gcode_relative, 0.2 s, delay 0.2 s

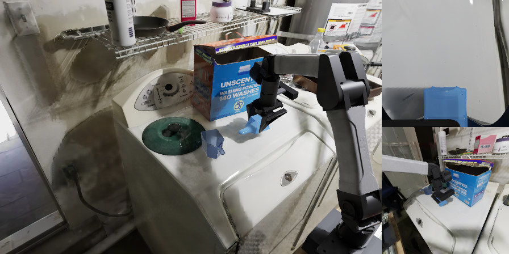R 424 -123 42, 4 -15 -99, -98 16 -7, 57. Camera -13 525 558, 64 -50 -58, -61 -79 1

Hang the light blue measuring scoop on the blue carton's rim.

G91 G1 X0.4 Y0.4 Z-0.1 A0.0 B0.2 C0.0 S46.9
